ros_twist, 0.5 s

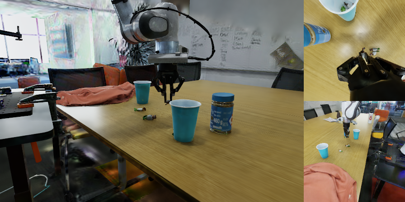R 610 -134 92, 3 -3 -100, -76 65 -4, 17. Camera 158 -759 267, 50 83 -23, 86 -51 0

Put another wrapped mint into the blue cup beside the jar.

twist: {linear: {x: -0.024, y: -0.102, z: 0.053}, angular: {x: -0.01, y: -0.01, z: -0.16}}
gripper: {position: 0.000}
